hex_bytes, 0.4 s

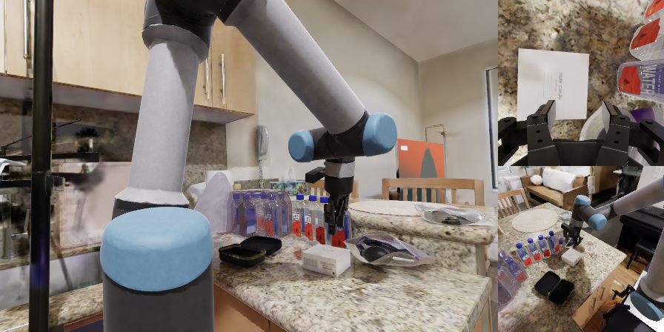R 245 163 696, 0 96 27, 64 -21 74, 49. Camera 280, 0 -2 100, 100 4 0

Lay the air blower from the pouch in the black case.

6458A784B5935E89AB6CB
